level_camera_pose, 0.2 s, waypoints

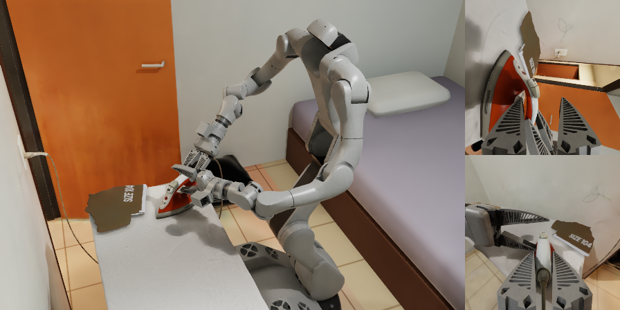R -174 1136 1519, -52 54 -66, -79 0 62, 43. L -199 1112 1470, -76 23 61, -25 -97 6, 94. Camera 1237, 0 56 83, 100 0 0
R457784630448554434421500562043 L450778618424523561475403506094

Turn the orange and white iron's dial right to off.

R457784630448554434421500562000 L448778616424524560474404507096
